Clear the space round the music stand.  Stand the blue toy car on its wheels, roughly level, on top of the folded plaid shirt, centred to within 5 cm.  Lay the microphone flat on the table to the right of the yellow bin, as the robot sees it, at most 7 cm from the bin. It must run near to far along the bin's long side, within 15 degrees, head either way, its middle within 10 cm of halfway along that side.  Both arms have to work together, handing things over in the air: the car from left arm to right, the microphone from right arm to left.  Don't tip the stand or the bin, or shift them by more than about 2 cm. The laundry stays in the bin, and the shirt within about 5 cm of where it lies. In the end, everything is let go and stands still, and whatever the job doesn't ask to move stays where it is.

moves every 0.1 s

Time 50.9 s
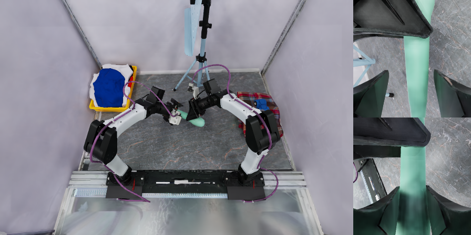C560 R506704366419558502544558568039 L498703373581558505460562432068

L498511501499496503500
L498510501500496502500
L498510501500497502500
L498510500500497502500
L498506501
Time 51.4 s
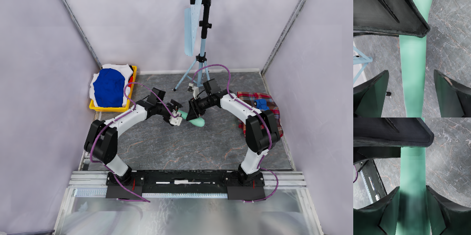C560 R506704366419558502544558568039 L498705373580560507461561431068

L499503501
hold
hold
hold
hold
hold
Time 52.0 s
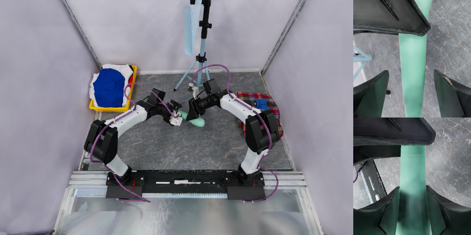C560 R506705366419559502544558568039 L497705374580560508461561430068

L500499499499501500460
L500499499500501500460
L500499499500501500460
L501498500500501499466
L501498500500501499467
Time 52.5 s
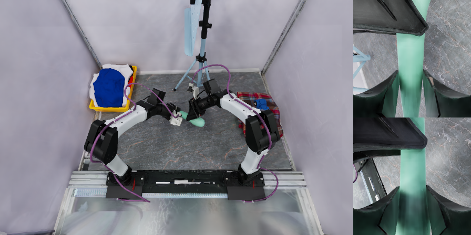C560 R506705366419559502544558568039 L497706373579560508461560430034

L501498500500501500467
R500499499499499500530 L501498500
R500499499499499500530 L501498500
R500499499500500500529 L501498500
L502495502
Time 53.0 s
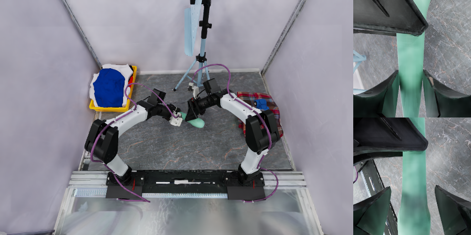C560 R506704366419559502544558568067 L497708372578562506460558429034

R500502498 L503492503503500498490
R500502499 L503491503503500498490
R500502499 L503492503503500498490
R506490506 L503492503503500498490
R512479513 L503492504503500498490
R513475515 L503492503503500498490
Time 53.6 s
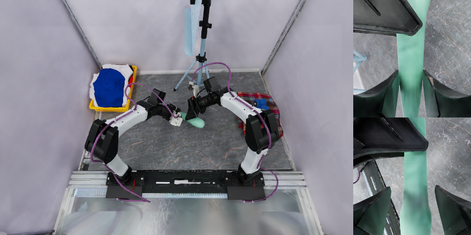C560 R506703367419559502545559567067 L497707372578562506460558429034

R521479509 L489498507
R527488496 L475504510
R532494488497497500500 L462511512502501500490
R526492488499497500500 L464513509
R527489485501497501516 L461516505497500500490
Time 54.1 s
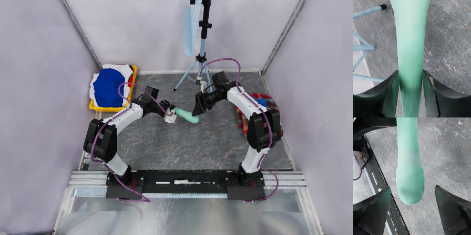C560 R516698370420560502546560565070 L489706380579560513463564433034

R528487482503496501516 L462519500493499499490
R532486479504496502511 L457521501491498499490
R526489482503497502500 L465521497491498499490
R529493478502497502500 L467522498489493498490
R533495476501497501500 L470523498487489496490
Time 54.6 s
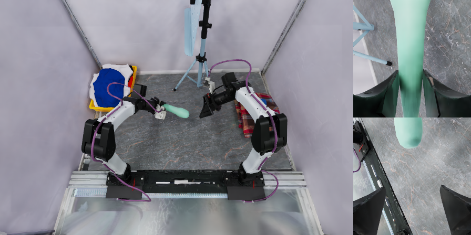C560 R526696365419559503546559566083 L476707386579559518468565431034

R532495476501497501500 L474523497486489496490
R522493482501497501500 L472522501485483495490
R509494485501496502500 L473519505485479494490
R501495488501496502500 L474520506484475493490
R500495490501497502500 L473519508484472493490
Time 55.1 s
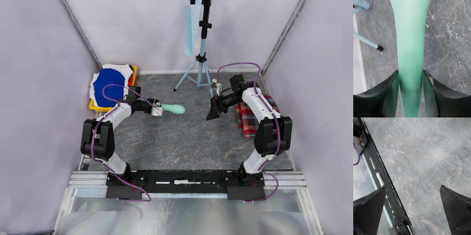C560 R533695362420560503546559567083 L468711389578557527485558420034

R499495491501497502500 L471516512485470493490
R500495492501498502500 L470515514486469494490
R500496493 L469514516486468494490
R500497495 L468514517487467495490
R500498497 L468516517487467495490
